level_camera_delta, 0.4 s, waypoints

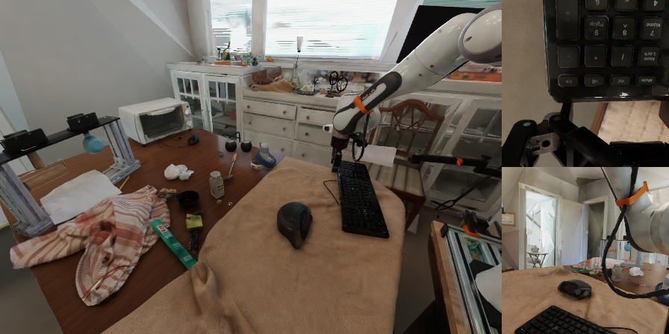R 400 528 839, -1 100 -2, -29 -2 -96, 84. Camera 544, 0 53 85, 100 0 0

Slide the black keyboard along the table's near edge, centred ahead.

R554499487501517498501
